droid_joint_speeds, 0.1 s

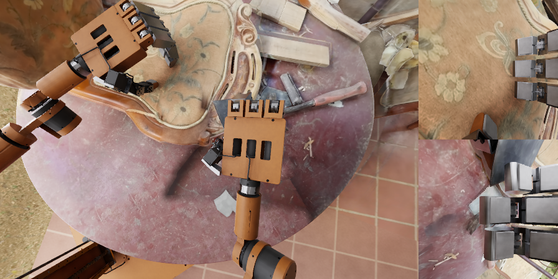R joints 144 -105 -124 -24 -26 -40 23, 592 135 90, 30 5 -95, -95 -5 -31, 0, tips -135 -64 120, -112 -69 89, -70 -82 98, -52 -108 86. L joints -58 -97 -108 117 -136 -25 -41, 454 402 86, 9 -1 -100, 67 74 6, 60, tips -130 59 130, -154 125 129, -129 152 129, -104 177 117. Camera 433 63 565, 11 18 -98, 87 -50 1

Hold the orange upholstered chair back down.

[0.01, -0.02, 0.03, 0.10, 0.03, -0.05, -0.04, 0.92, 0.009, 0.014, 0.018, 0.010, -0.011, 0.077, -0.022, -0.019, 0.005, -0.015, -0.015, 0.004, 0.00, 0.00, 0.00, 0.00, 0.00, 0.00, 0.00, 0.51, 0.000, 0.000, 0.000, 0.000, 0.000, 0.000, 0.000, 0.000, 0.000, 0.000, 0.000, 0.000]
